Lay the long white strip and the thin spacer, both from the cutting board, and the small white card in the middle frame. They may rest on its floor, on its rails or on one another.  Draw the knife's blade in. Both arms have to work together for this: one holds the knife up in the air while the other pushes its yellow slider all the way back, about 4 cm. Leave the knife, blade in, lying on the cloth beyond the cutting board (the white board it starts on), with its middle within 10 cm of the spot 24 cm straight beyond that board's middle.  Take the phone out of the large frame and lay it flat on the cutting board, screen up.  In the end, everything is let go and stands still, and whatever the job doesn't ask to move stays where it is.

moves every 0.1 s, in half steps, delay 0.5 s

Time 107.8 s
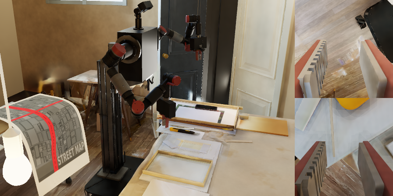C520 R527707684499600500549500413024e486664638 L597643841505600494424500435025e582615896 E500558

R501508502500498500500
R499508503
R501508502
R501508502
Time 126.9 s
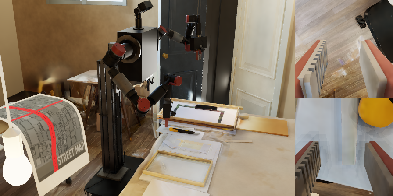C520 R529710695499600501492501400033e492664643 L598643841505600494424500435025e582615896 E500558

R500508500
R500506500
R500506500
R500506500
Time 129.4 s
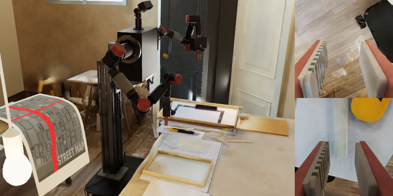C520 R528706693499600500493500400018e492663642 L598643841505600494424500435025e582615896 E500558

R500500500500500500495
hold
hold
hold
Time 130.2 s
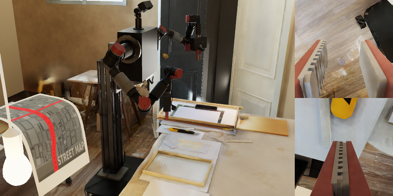C520 R529698688500600500493500400000e495660639 L597643841505600494424500435025e582615896 E500558

R518504497496512482508
R516504496496510484500
R514504497496510484508
R514504497496510484508
R514504497497508486500
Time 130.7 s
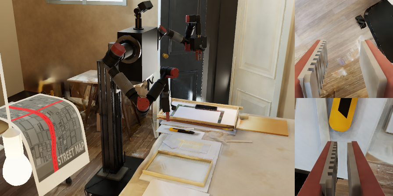C520 R532699688512599497486499401010e492661638 L597643841505600494424500435025e582615896 E500558

R512504498498506488500
R509504496496506491508
R507502497496508491508
R508502499498506490500
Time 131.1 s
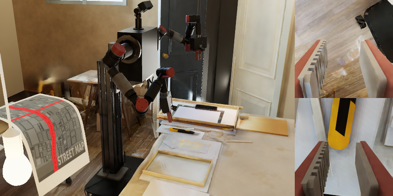C520 R535700687523597493477498403021e490662638 L597643841505600494424500435025e582615896 E500558

R510502498498506490500
R509502496498506490500
R506502500497504493500
R506502500497504493509
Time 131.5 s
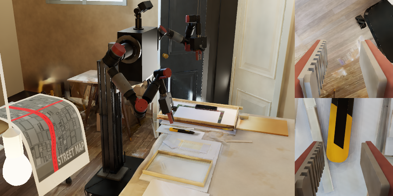C520 R537701686530595489473498404028e489663638 L597643841505600494424500435025e582615896 E500558

R508502499498506490509
R510502498498506490500
R510502498498506490500
R509502496498506490500e481514513
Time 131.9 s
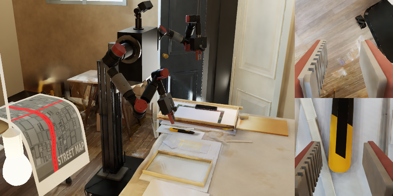C520 R539701685537592486468498405031e487664638 L597643841505600494424500435025e582615896 E500558

R506502498497504493500e480516516
hold
hold
hold
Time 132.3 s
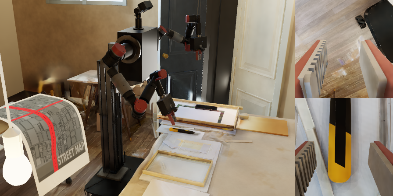C520 R541702685542589483464499407040e486665639 L597643841505600494424500435025e582615896 E500558

hold
R501512502
R501524502500498500500
R501528502
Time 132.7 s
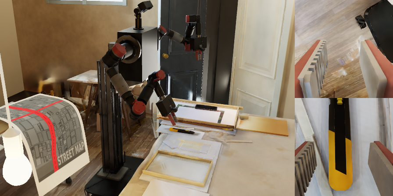C520 R542702684546587480460500408040e483667641 L597643841505600494424500435025e582615896 E500558

R500528500501496502500
R501528502e465514504
R500528500500498500500e461518510
R498520501
R498512501
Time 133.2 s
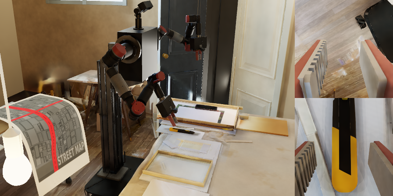C520 R542705685546587481462500408040e482668641 L597643841505600494424500435025e582615896 E500558

R500508500
R500506500
R500506500e480510514
R500504500500500500460e481510513
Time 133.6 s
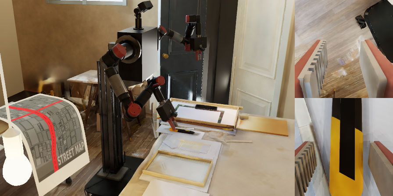C520 R542711686546587483464500407040e476670641 L597643841505600494424500435025e582615896 E500558

R500502500500500500460
R500500500500500500470
R500498500500500500474
R500498500500500500474
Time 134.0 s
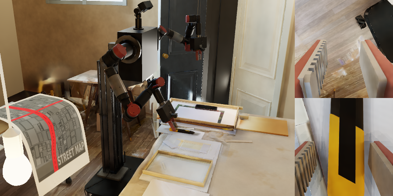C520 R542712685546587482464500407040e475670641 L597643841505600494424500435025e582615896 E500558

R500500500500500500474
R505472509495494504490
R509444518492490507490
R514448527486484509490
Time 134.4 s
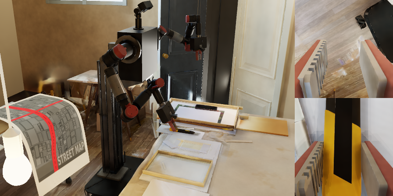C520 R542713685546587482464500407026e474671643 L597643841505600494424500435025e582615896 E500558

R520460535483478513490
R520464537482476515490
R520464537482476515490
R521464539482478513490e563474560
R521464539482478513490e557472562
R519464540482476515490
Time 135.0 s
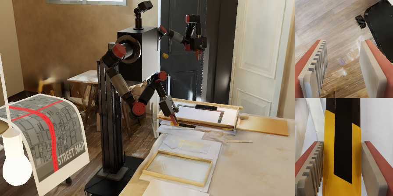C520 R544704690542588480473490404026e485669648 L598643841505600494424500435025e582615896 E500558

R520464537482476515490
R520464537482478513490
R520464537480478514490
R513478523488486509490e517484540
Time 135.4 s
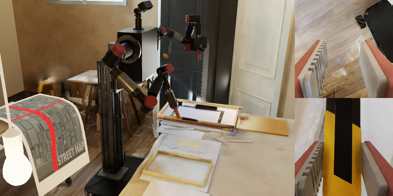C520 R548697697536590474492475403026e500664659 L598643841505600494424500435025e582615896 E500558

R503492507e496504517
hold
hold
hold
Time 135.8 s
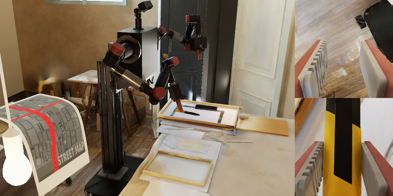C520 R553690705531589467512462408026e511656669 L598643841505600494424500435025e582615896 E500558

L503502490499498503500e504504494
L509512462492490507500e511514479
L518526427483482513500e518530461
L521538396479474518500e523544442
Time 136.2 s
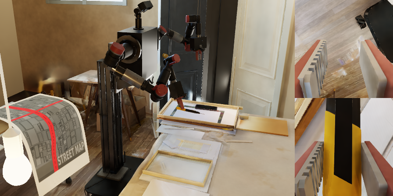C520 R554688707530589465518459410026e513654674 L597643841505600494424500435025e582615895 E500558

L522550366477466525500e526552422
L521560339477462530500e526558405
L513570318480458533500e520562388
L502578305485458533500e513562375
L486582296490458531500e501558365
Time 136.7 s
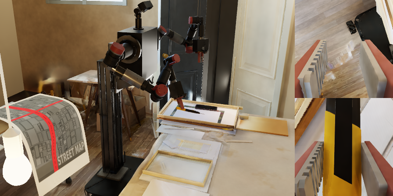C520 R554688707530589466518459410026e513654674 L600647830500599486431490428025e585619889 E500558

L470584293494460530500e491550360
L454580297497464527500e479542358
L440572309501468521500e470530362
L432562325503472514500e463518373
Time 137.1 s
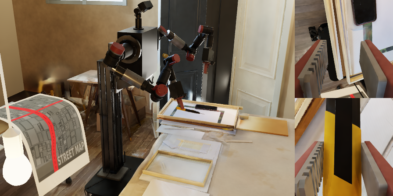C520 R554688707530589466518459410026e513654674 L604658800486595471457468416025e590630872 E500558

L427550339502476510500e459512385
L431536366500482506500e459504402
L439524393501486502500e464500420
L454512423500490500500e473496444
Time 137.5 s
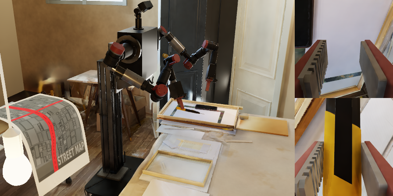C520 R554688707530589466518459410026e513654674 L597678752476589460497458409025e587641840 E500558

L473504457e484496468
L490502485e493500488
hold
hold
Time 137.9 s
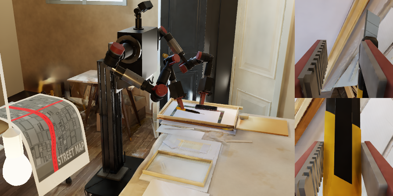C520 R553688707530589465518459410026e513654674 L583688721477588458516460410025e580644818 E500558

hold
hold
L501504497500498500485
L502506495500498500485
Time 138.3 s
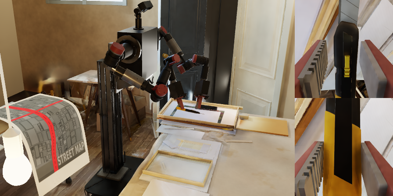C520 R553688707530589465518459410026e513654674 L578690713479588457518460410025e576643810 E500558

L502506493500500500492
L500502496e485508489
L499504496500500500490e481512488
L497508497501500502491
L499506496
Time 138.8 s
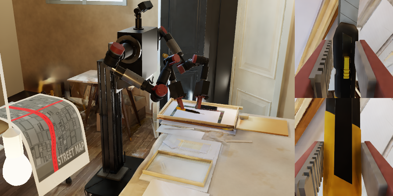C520 R553688707530589465518459410026e513654674 L578690712479588457519460410015e576644810 E500558

L500506496
L498506494
L498506494
L499504498e487508494
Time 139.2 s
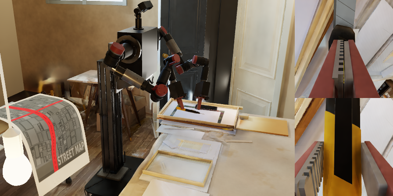C520 R553688707530589465518459410026e513654674 L578691711479588457519460410000e574645808 E500558

L499504498e485510495
L499504496
L499504496
L499504498
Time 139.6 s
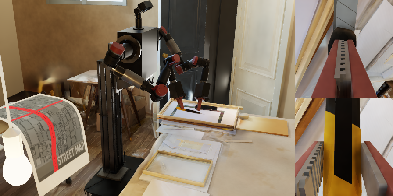C520 R553688707530589465518459410026e513654674 L578693710479588457519461410000e573645808 E500558

L499506498
L499506498
L497504497
L499504496
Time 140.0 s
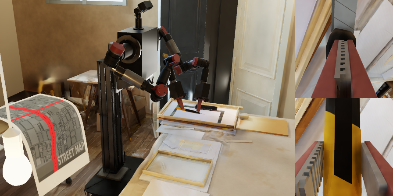C520 R553688707530589465518459410026e513654674 L578694710479588457519461410000e571646806 E500558

L499504498
L500500500
hold
hold
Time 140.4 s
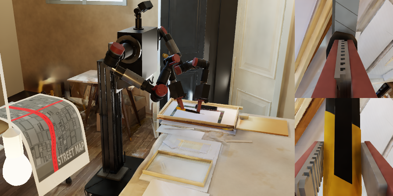C520 R553688707530589465518459410026e513654674 L578695709479588457519461410000e571646806 E500558

hold
L489498498
L476494498
L471492498
L476494498
L476494498
L473492497e478514491
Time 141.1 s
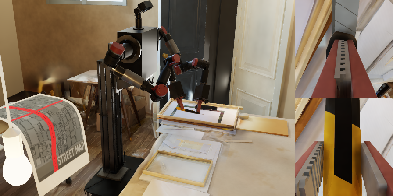C520 R553688707529589465518459410026e513654674 L577695709479588457519460410000e571646806 E500558

L471492498e472516489
L473494497
L480496497
L480496499
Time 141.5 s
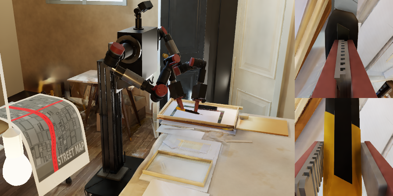C520 R553688707529589465517459410026e513654674 L573694708479588457519460410000e569648806 E500558

L480494499
L482494498e479510491
L489498498e482508492
L493498498
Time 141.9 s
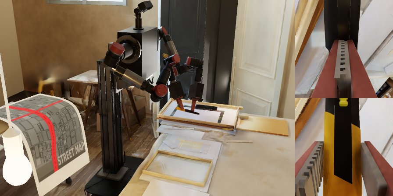C520 R553688707529589465517459410026e513655674 L569693708480588457519461410000e565650805 E500558

L506500500
L518502502
L511500502
L523462515500500500520
